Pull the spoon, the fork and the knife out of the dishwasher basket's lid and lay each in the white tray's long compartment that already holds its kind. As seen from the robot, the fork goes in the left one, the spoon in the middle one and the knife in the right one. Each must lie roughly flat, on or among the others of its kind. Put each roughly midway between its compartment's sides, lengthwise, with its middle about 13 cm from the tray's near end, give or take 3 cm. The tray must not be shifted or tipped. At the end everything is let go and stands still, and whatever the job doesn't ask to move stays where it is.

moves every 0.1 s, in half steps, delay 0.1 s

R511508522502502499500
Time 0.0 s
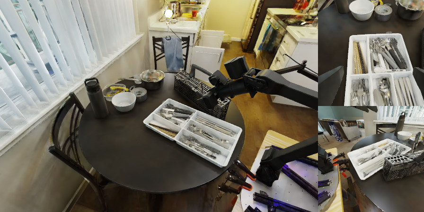C540 R548607393441563550565500576087

R520514544505504497500
R533524571509508495500
R537526585511508496500
R542532596515512493493
R544534600518514491493
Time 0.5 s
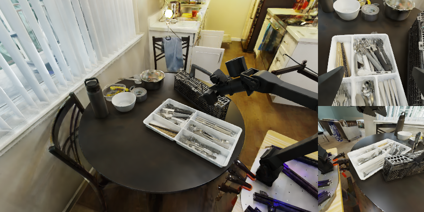C540 R555612408446562557569494572084

R542536601522516489490
R540536602526518489500
R534538596528522488490
R531538591528524485500
R517536571527522486493
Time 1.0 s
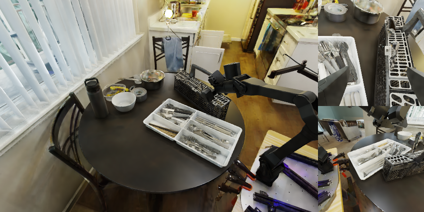C540 R564622433461552576577473558066

R508534556525518487500
R502520531515510493500
R502504511504504500500
hold
hold
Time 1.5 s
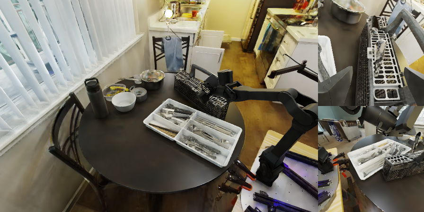C540 R566628442473544586580460545065

hold
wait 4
R496508524504502502487
R493516546506502506487
R489522560504502507485
R488524561503502505493
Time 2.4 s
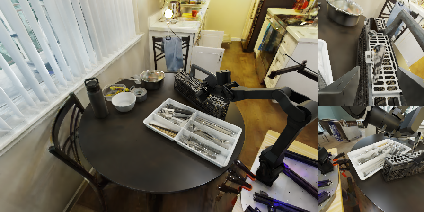C540 R565630448473541587581461543046

R488520549501500502488
R489514537
R494508518500500500461
R499504505500500500473
R500504500500500500480
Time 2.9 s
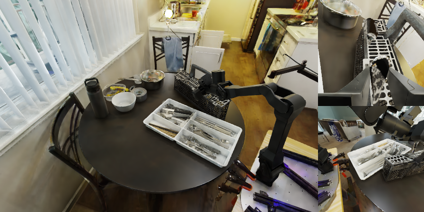C540 R563633457472540587582463543018

R500502500500500500485
R500500500500500500485
R500502500499500498485
hold
hold
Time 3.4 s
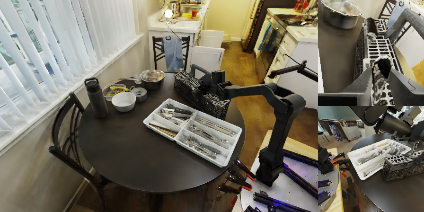C540 R563634457472540587582463543016

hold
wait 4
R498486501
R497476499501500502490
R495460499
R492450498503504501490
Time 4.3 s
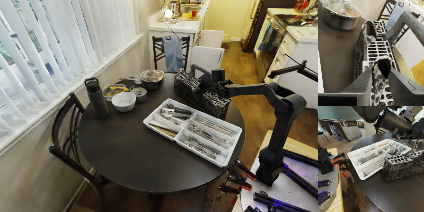C540 R562631457472540587582463543016

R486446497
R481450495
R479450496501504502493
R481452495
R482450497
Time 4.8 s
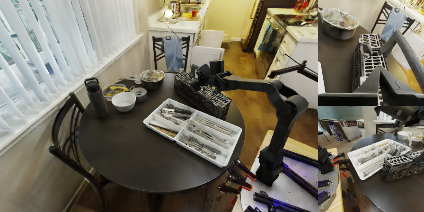C540 R558618456474538589583462540000

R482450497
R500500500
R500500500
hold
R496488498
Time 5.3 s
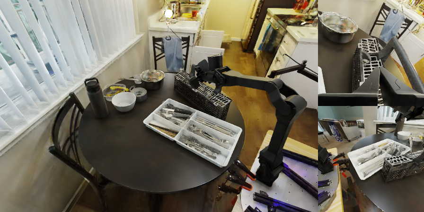C540 R556612456475538589584462540000

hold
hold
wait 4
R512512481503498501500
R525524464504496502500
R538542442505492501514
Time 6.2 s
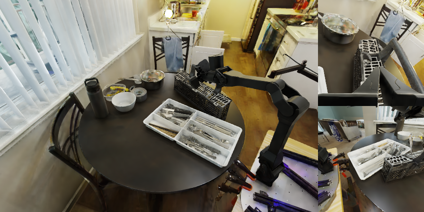C540 R557613454474537589584462540000

R547548430509490504511
R553558426512488504531
R555562425515486505516
R555566441520480509533
R555570455523474512518
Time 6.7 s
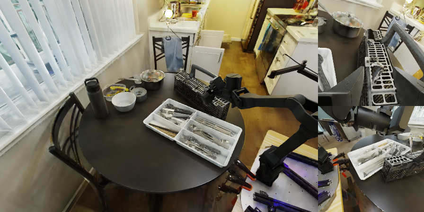C540 R570626437464527589581463544039

R538556493522476510522
R520540525520480506507
R507516526511490503506
R503504510
hold
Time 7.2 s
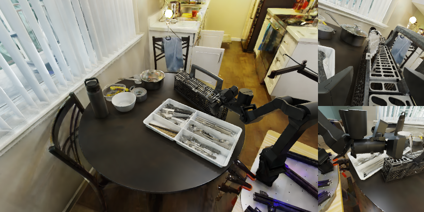C540 R577635437448511585577462551063

hold
hold
hold
R483492515506514510489
R466484530511530519489
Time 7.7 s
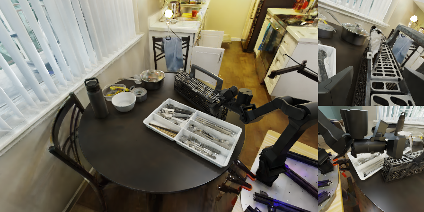C540 R576636437449511586577462550060

R459482544510532520483
R464484552507526515493
R475492548504512507488
R483494538
R492500521500500500461
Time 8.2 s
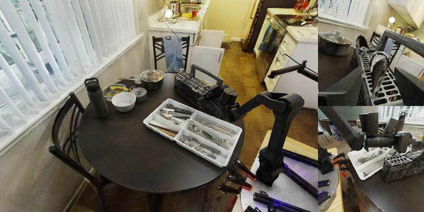C540 R568633448467500594589468531034

R494500506500500500471
R499500498500500500480
R500502500498500501484
R500500500500500500485
R500502500500500500485
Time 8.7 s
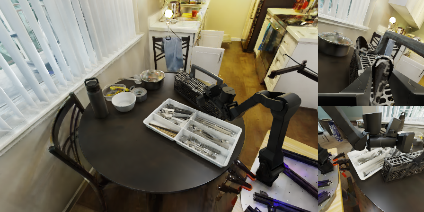C540 R567633450467500594589468532016

hold
hold
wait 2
R501490497497498499490
R501478495496496498490
R500458488498492497490
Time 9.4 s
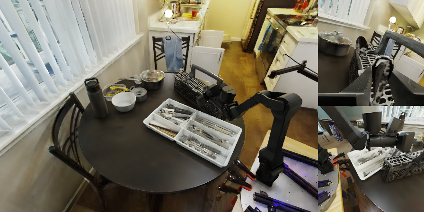C540 R567632450466501594589468533016

R494442483500488496490
R496460489500492496490
R498484497
hold
hold
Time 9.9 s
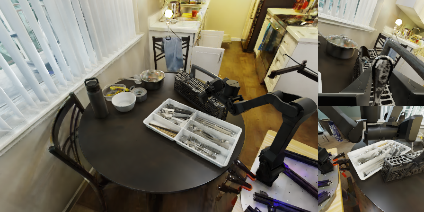C540 R566624447461504592586466538016

hold
R497474490500494500490
R490452480498488497490
R486438473500486496490
R487440475499488494490
R491464485499494498490
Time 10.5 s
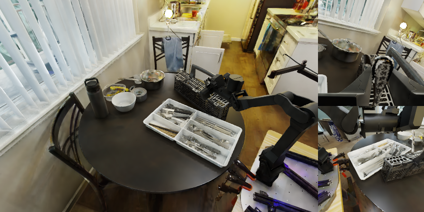C540 R565615444455505589583465544016

R497486495
hold
hold
hold
R494478490
R489456481499500498490
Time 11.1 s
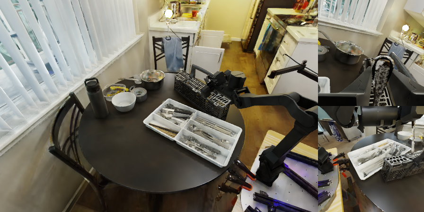C540 R564612442453506588581464546016

R485440474
R486440473
R492466484
R497488495
hold
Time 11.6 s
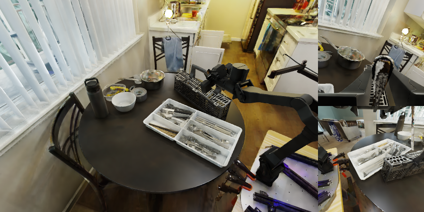C540 R561601438453506588581464546016

hold
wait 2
R477494500490502492490
R455486499481504484490
R451486488468506475490
R458494481460508468490
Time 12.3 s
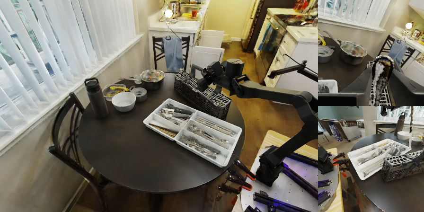C540 R555599437455518588579462548016

R476510475456510466490
R491524473455510464490
R505542474454510462490
R511552472454508462490
R517568474455508464490
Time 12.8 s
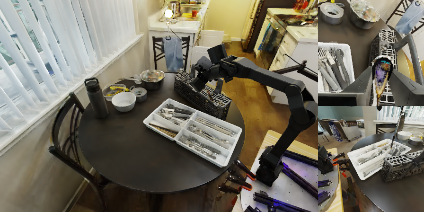C540 R552605431474561575570458558016

R522576475453510465490
R525590480453510465490
R528600481455510464490
R528610485455508464490
R528614485456508466490
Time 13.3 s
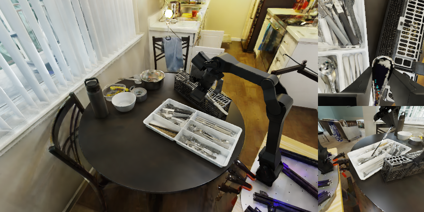C540 R558626425503589546562463569016

R528616488460508468490
R524614490463508469490
R522612494465508472490
R522610494466506474490
R517598497473506479490
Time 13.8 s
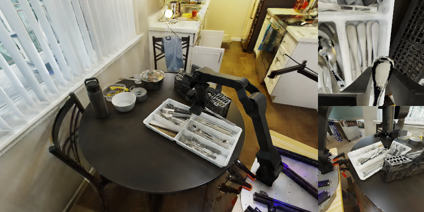C540 R564655422530594513558471576016

R513584494480504482490
R508560498490502492490
R505544497
R503522498
R502508499
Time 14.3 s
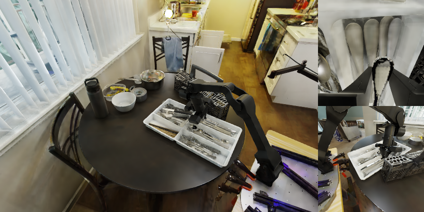C540 R567672421539592502557474578016

hold
hold
R500500500500500500514
R500500500500500500513
R500500500500500500512
hold
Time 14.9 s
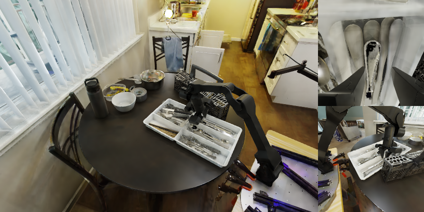C540 R567672421539592502557474578029

hold
hold
hold
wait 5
R497476502504506502500
R490454503507510508500
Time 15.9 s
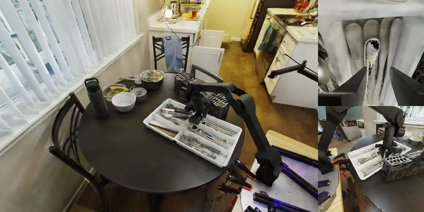C540 R567672421539592502558474578028

R488440512517524520500
R490438518525534529500
R490440527530542534500
R492440530530542534500
R494444532527542533500
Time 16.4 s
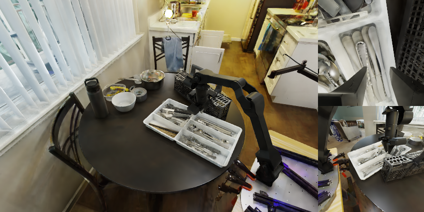C540 R564657426522597511580476556028

R495446534528542535500
R496450535530542534509
R498452539530542534509
R498454539528542535511
R499456538528542535500
